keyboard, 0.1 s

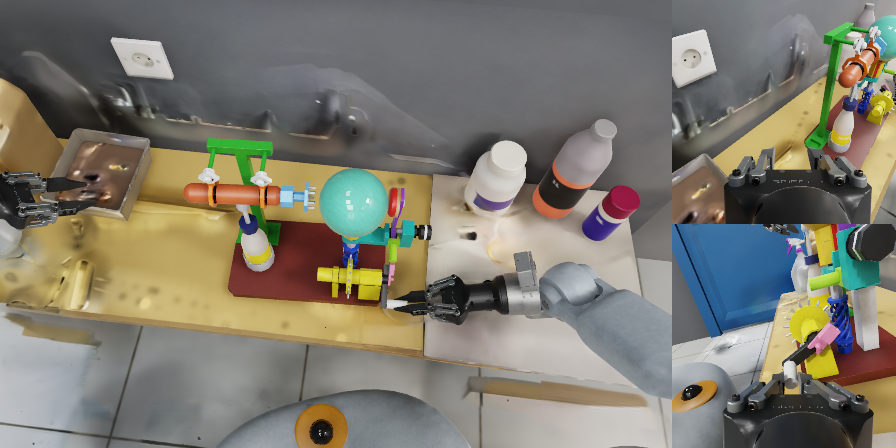R 118 937 319, -96 29 0, 8 26 96, 16. L -408 737 438, 69 57 45, 55 0 -84, 40. Camera 991, 0 89 46, 100 0 0

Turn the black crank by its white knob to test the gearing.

R> r3 s1 x16 L> x1
